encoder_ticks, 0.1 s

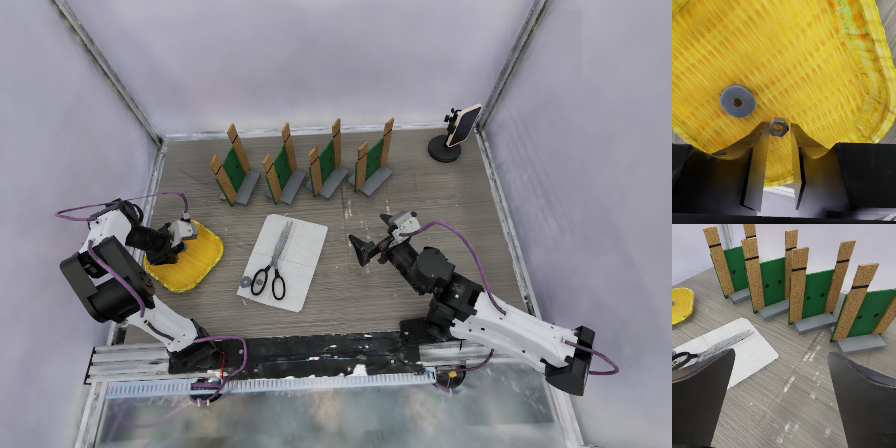R joints 53 25 21 4 23 0, 208 -137 242, 86 50 1, 50 -86 0, 87. L joints 26 101 67 -59 22 102, 283 409 43, 11 -37 -92, -96 -27 -1, 19. Camera -154 -35 977, 46 -3 -89, -11 -99 -2
2648,2333,2292,2098,2311,2045,87,2347,3198,2809,1373,2301,3204,19

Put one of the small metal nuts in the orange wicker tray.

2648,2333,2292,2098,2311,2045,87,2354,3218,2813,1380,2300,3226,0
